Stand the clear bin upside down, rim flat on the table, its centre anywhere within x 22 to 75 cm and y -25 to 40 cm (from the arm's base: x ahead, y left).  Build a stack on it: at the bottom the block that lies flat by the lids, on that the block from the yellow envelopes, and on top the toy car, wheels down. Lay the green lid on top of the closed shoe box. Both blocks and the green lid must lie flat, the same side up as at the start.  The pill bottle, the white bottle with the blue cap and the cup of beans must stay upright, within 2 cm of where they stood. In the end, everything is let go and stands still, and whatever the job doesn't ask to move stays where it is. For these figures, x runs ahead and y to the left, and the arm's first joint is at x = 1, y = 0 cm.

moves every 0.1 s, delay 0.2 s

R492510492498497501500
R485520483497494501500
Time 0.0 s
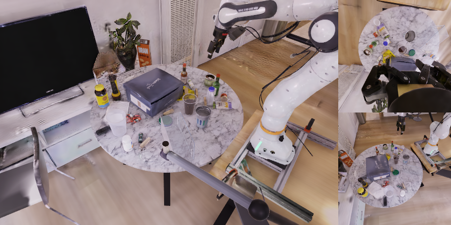C544 R561665532485599500443491418088e641579437

R482523481496493501500
R477528479495490503493
R475530479493487504493
R475531479492485504495
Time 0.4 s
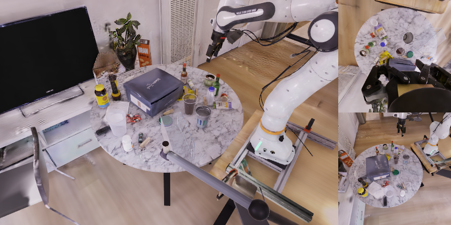C544 R558671527485599495448488416087e639579438

R474533479491483505495
R474534479491482505495
R477530483492484505500
R477530483492484505496
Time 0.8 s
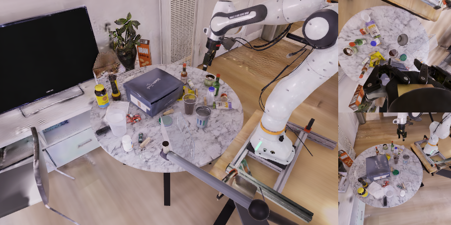C544 R552679520485598484460479411078e636578442

R476531482491483505500
R478526485492485505500
R476528485492484504495
R474528485491483504495
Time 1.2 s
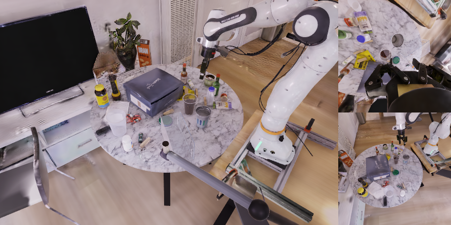C544 R546689512485595473476470408072e629578448

R476524487491484504500
R476526485490483504496
R476528483489482504500
R478524485490484503500
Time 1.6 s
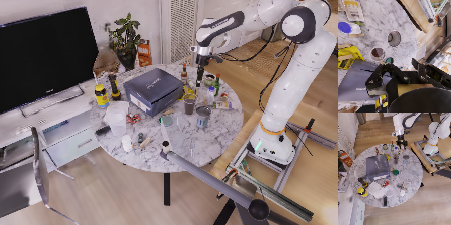C544 R539699505487592462493461408066e619579453

R477526483490483503495
R475527482489482503495
R477524483489484503500
R476525484489484503495
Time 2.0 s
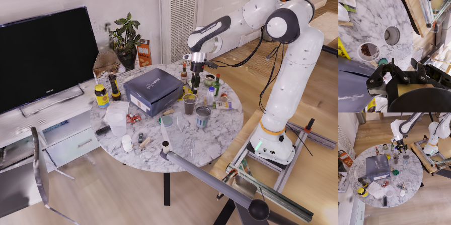C544 R535706500491588453507454412059e609582458

R477525485490485503495
R479522486491486503500
R481519488492488503500
R485511493494492503500
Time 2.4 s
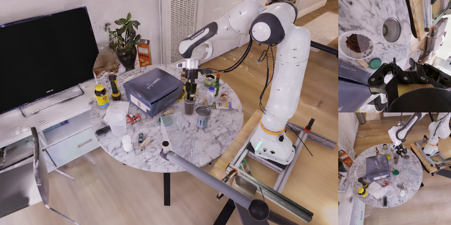C544 R530715494497583445520446418052e598586462

R487508495495494503500
R489506496495495502500
R490505496495495502500
R491505496495495502500
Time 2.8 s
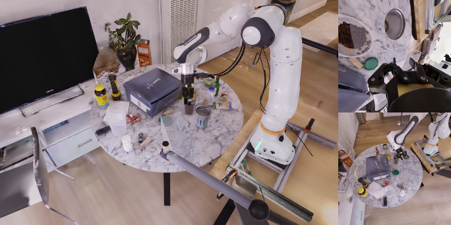C544 R527720492501581441527443422052e591590465

R491505496496496502500
R491505497496496502500
R491505497496497502500
R492503497496497502500
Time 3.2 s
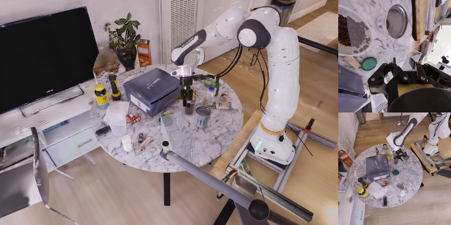C544 R526724490503580440531442425052e588592466

R493501498496498502500
R494498499497498502500
R495496499497499502500
R495495499497499502500
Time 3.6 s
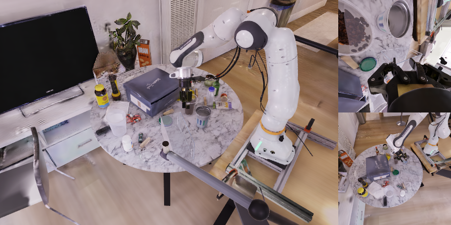C544 R525725490504579439532441426052e586594467

R495495499497499502500
R496496500
R498498501
hold
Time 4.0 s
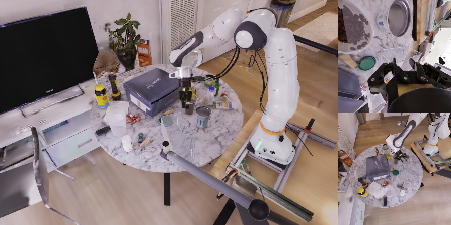C544 R524724489504578437534440427052e586594467

hold
hold
hold
hold
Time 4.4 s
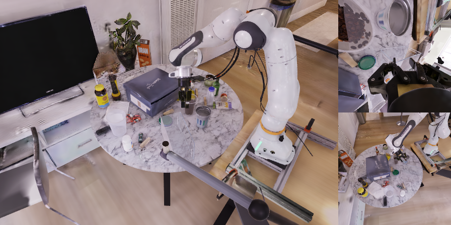C544 R524724490503577437534440428052e585595468

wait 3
R500511501
R500522502
R500532503500501500500
R500540505
R493540505
R487536503
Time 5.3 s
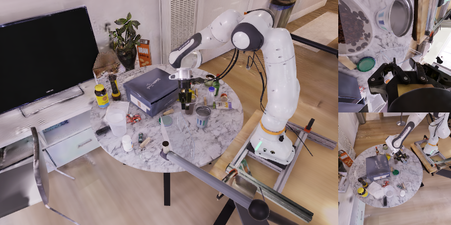C544 R524729489504576435534438429052e584596469

R480524501503501501500
R475515500503501501500
R473508499503501501500
R473505499504501500500
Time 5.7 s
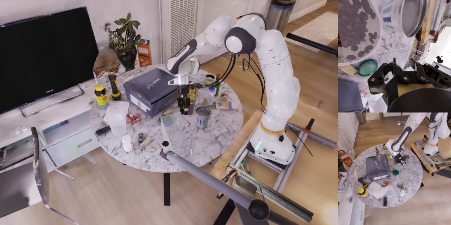C544 R521738488503575434534437430052e578602472

R473504498504501499500
R472505497503502498500
R471505496503502498500
R472505496503502498500
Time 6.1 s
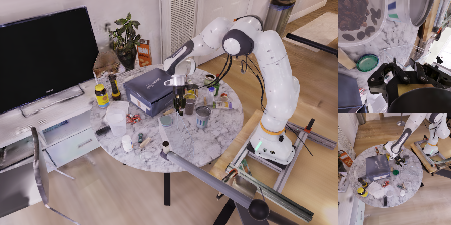C544 R515737487503576435536438430052e576603472

R479495502503496498500
R486486508503490498500
R490478512502485497500
R491474514502483497500
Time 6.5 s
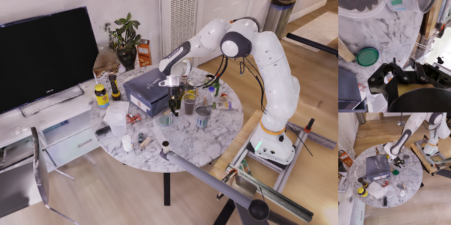C544 R508737486503576436538439430052e574605472

R486483507502487497500
R483494501503491498500
R483503496503495497500
R488507495503497497500
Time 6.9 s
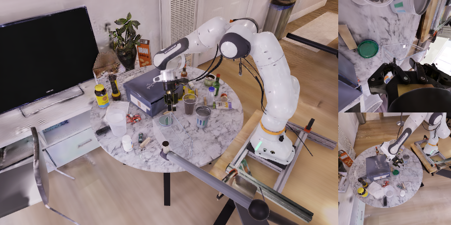C544 R504729488512576437547439436052e573607472

R490507496502498496500
R492505497502499496500
R492503498503500496500
R492503498503500496500
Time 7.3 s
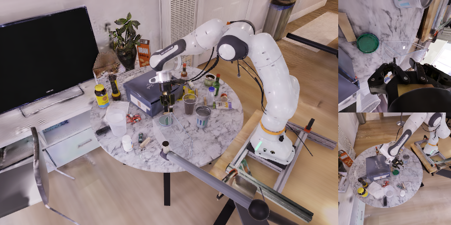C544 R500730486513576437550440438052e571609472

R492502497503500496500
R492502497503500496500
R493502497503500496500
R496503499503500496500
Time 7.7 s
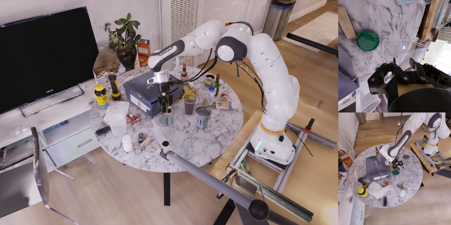C544 R497730485513576437550440438052e570610472

R498503500503500496500
R500502501503501496500
R501502501503501496500
R501502501503501496500
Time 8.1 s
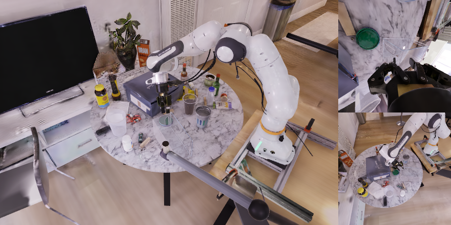C544 R496730484514577437550440438052e569611472

R501502501503500496500
R501502501502500497500
hold
hold
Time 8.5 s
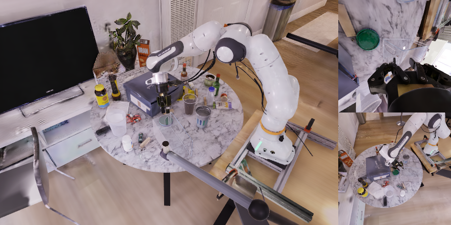C544 R496730484515577438548440437052e569611472

R501500502
hold
hold
hold
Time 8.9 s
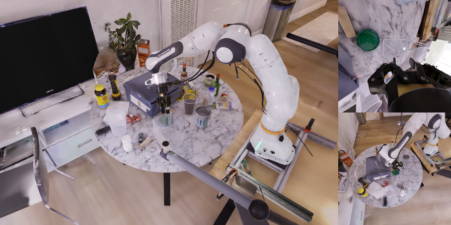C544 R496730484516577439548439436052e568612471

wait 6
R501502499
R501503498
R502505497
R502506497
R503507496
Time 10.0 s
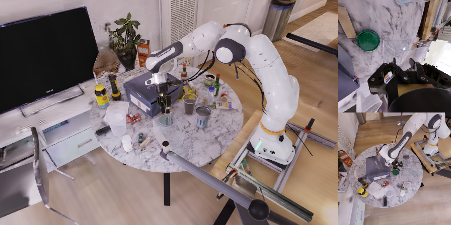C544 R496731485516577439547439436052e568612471

R503507496
R502508497
R502508498
R501508498
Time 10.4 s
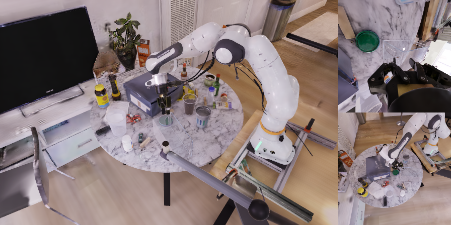C544 R496732484517577438547439437052e568612471

R500509499
R500509499
R499510499
R498510500
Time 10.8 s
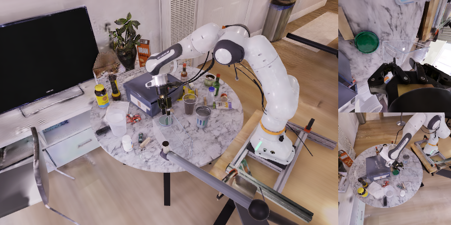C544 R497733484518576438547438437052e567613472

R498510500502501503500
R497511500502501503500
R497511500502500503500
R500500500500500500500
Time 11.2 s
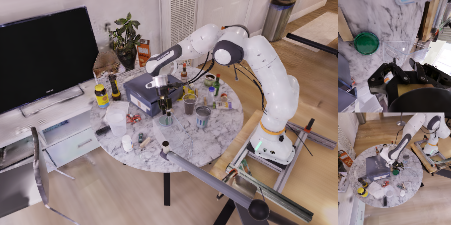C544 R498735483518576438546438437052e567614472

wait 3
R502506502
R504511503
R507516505
R509522506
R511526508
R512531509
R517530511
R521530513
R525530516
R528530517
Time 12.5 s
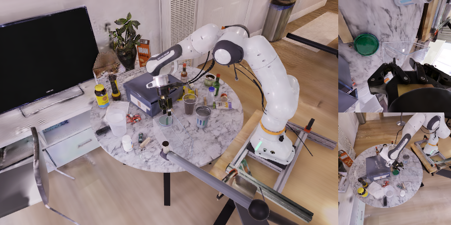C544 R499735484518575437545436437053e567614473

R530530518502499502500
R532530519503498502500
R532529519504498502500
R532529519504498502500
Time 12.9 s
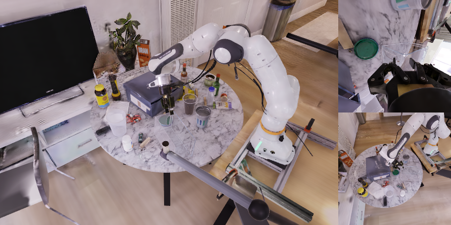C544 R503734486518574435544434438053e568613474

R531527518505497502500
R531526518505497502500
R531525517505497502500
R529524516505498503500
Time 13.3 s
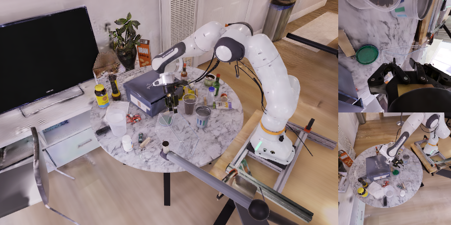C544 R508735489519573434543434439053e570612475

R527524514504499503500
R525522513504499503500
R517520509504499504500
R514519506504499504500
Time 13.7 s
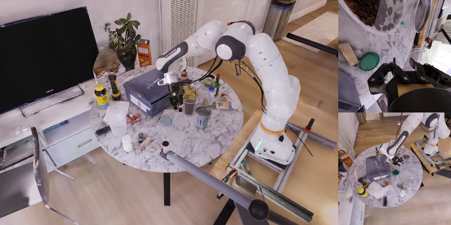C544 R517737494520573435543434439052e572611476

R511517504504499504500
R510516504504499504500
R507515502504500504500
R505516501504500504500
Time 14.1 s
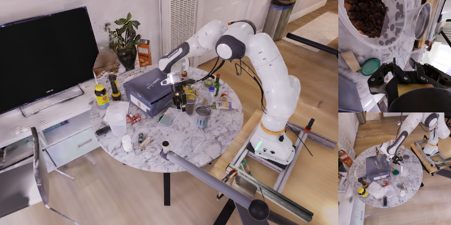C544 R521739496521573435543434439052e572611477

R504517500503500505500
R503518499503499505500
R503518499502500504500
R502516498502500504500
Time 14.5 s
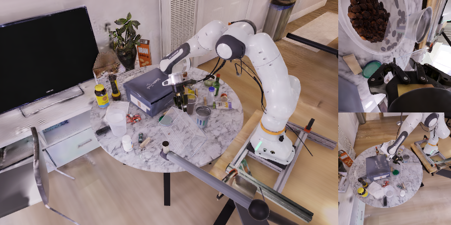C544 R522740497521574436543435438052e572611477

R500513498502500504500
R499510498501500504500
R498508497501500504500
R498507497501499504500
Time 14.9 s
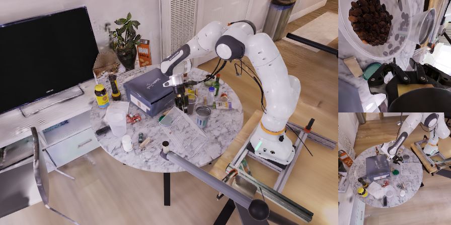C544 R523743498521575437543435437052e572611477

R498506497501499504500
R498504497501500504500
R499502497
R499499498
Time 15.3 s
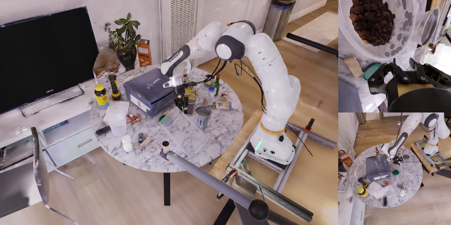C544 R523745497520576438545437437052e572612478

R500496499
R499495500
R499495500
R500496499
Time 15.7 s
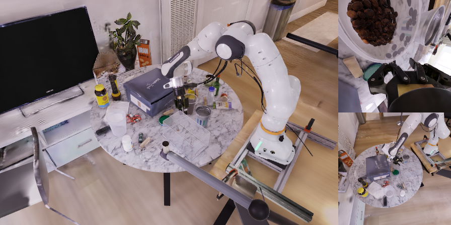C544 R523746497518576438546438437052e572611478

R500497499
hold
hold
hold
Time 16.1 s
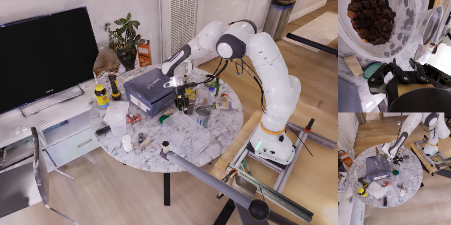C544 R523744497518577438546438437052e573611477

hold
R496489500501504498500
R493477501503509497500
R487474501506516495500
R484475501508522493500
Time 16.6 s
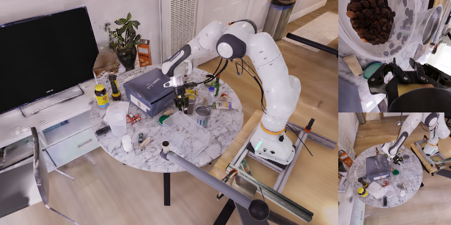C544 R522743497517577438545438436052e574609477

R483482501510525492500
R484490500511525491500
R485496500511526490474
R485500500511526490474
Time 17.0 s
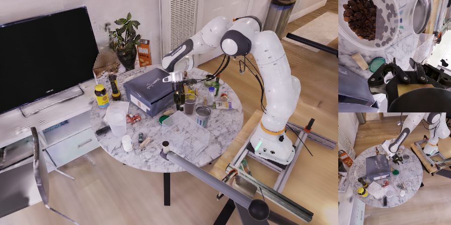C544 R516737497508580441530441425052e576605474

R485502501511526490477
R484502502510526491487
R484503503510526491500
R484503503510527491500
